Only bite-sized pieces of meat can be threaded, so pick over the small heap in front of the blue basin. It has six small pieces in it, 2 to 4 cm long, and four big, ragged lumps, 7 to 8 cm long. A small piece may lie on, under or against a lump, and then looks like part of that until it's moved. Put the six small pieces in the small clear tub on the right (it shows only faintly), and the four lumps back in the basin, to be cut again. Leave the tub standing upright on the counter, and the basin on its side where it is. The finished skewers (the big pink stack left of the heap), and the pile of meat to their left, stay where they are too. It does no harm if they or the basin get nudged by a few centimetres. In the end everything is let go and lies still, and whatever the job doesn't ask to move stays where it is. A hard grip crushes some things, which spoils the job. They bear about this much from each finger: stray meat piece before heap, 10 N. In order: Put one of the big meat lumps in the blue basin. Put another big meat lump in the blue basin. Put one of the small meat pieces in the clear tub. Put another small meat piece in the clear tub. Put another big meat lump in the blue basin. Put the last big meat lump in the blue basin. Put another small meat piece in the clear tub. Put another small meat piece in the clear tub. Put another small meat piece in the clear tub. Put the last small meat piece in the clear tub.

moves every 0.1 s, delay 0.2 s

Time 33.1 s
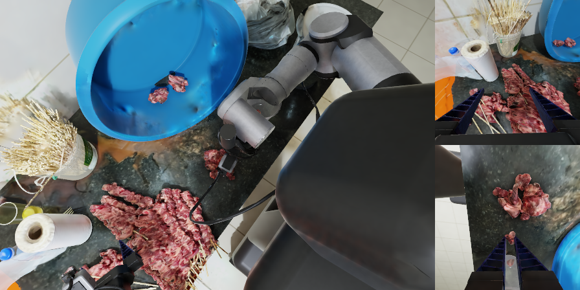C574 R515703308501600499412501547019e562622345 L427668230449558563580504561103e509641144

R500486501
R499485501
R499489501
R500495501e498491503
Re498493502
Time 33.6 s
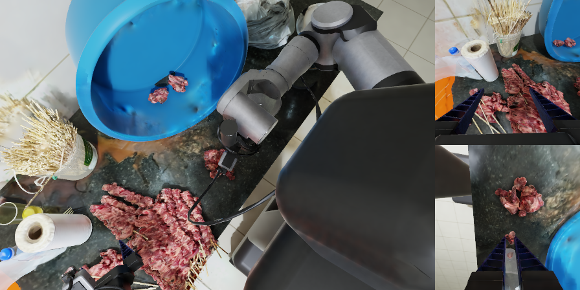C574 R515696308500600500412500547019e561618347 L427668230449558563580504561103e509641144

hold
hold
hold
R502499506500505500490e505498502
R509495520499516499490e520494507
R519490536498530499490e538487512
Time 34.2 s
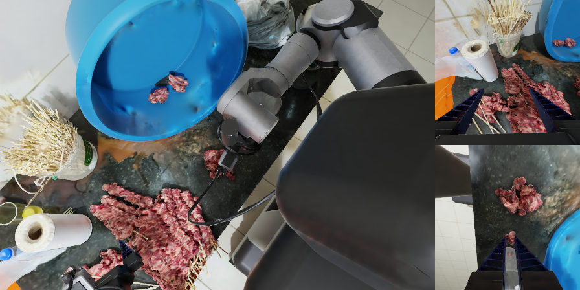C574 R516696309500600500413500549019e565614348 L427668230449558563580504561103e509641144

R527484550498541499490e551479513
R533478557499545499490e557473510
R535473557501545500490e556468504
R534472550503540500490e549467499
R527475539503531500490e536471496
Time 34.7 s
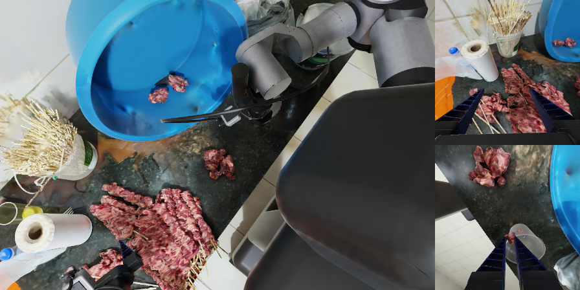C574 R530686333501600497467503594019e584605352 L427668230449558563580504561103e509641144

R516483524502519501490e522481496
R506493510501507501490e509493498
hold
hold
hold
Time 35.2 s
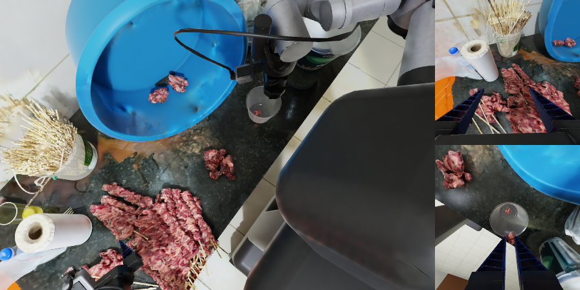C574 R538679344500600500496500600019e596597351 L427668230449558563580504561103e509641144

hold
R498509500e498506500
R496531502500501500490e495519500
R497556502e492532499
R502570499e493538496
R507566496e495536494
R508545495e497525495
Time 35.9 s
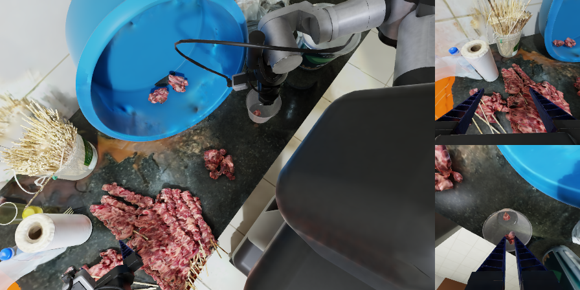C574 R536698345499600501497499600019e594605351 L427668230449558563580504561103e509641144

R504519497e499510498
R501504500
hold
hold
hold
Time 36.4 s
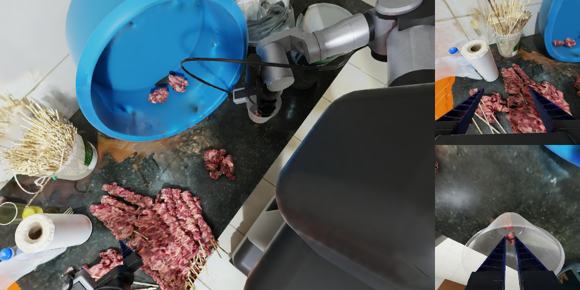C574 R538710344500600500497500600019e593613349 L427668230449558563580504561103e509641144

R500500501500499500514
R500499501500499500508
R500499501500500500505
hold
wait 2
R499491501e500495501
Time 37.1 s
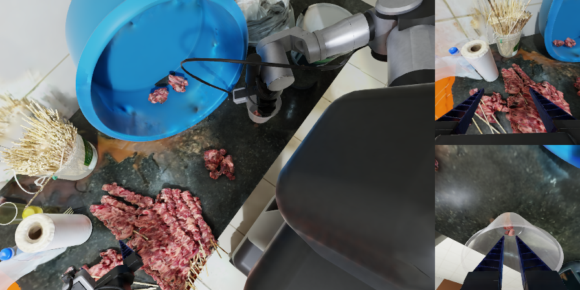C574 R538709344500600500496500600027e594611350 L427668230449558563580504561103e509641144

R496468503500501500500e502483504
R495443504e504469505
R496431502e507462504
R500436499e508465502
R502458498501498500500e506477500
R501483499e502491500
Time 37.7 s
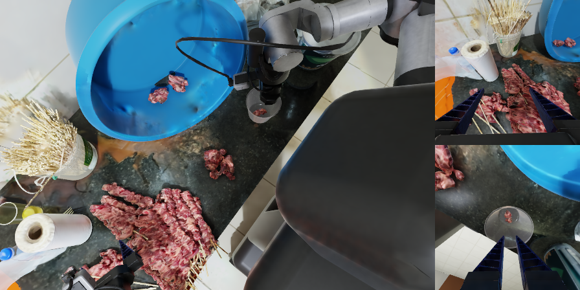C574 R538683344500600499498501600027e595601351 L427668230449558563580504561103e509641144

R500497499
hold
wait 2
R497502497500501501500e498502500
R486508492498504501500e490510502
R472516483496508502500e476521503
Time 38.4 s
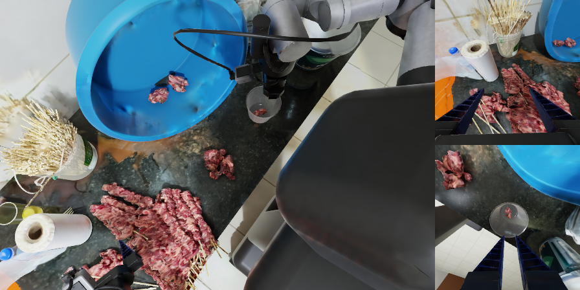C574 R538679344500600500498500600027e593598351 L427668230449558563580504561103e509641144

R461522476496512502500e464528502
R454525467496513501500e453532499
R449526459496513499500e444532494
R448526453497513498500e438529488
R451524450500512498500e437524481
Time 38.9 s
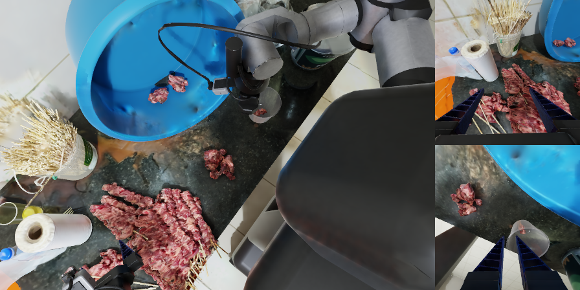C574 R517690329497600493519507598027e576610350 L427668230449558563580504561103e509641144

R457521449502510497500e439518476
R463517452504507497500e444512473
R471513461505505499500e454508473
R480509471505504499500e468504478
R489506483503503499500e480502486
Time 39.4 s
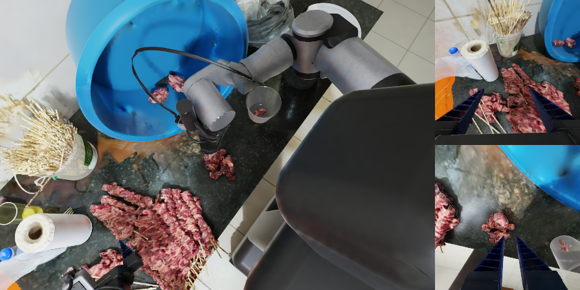C574 R495700304500600497537503593027e548619340 L427668230449558563580504561103e509641144

R496502494e493500495
hold
hold
hold
hold
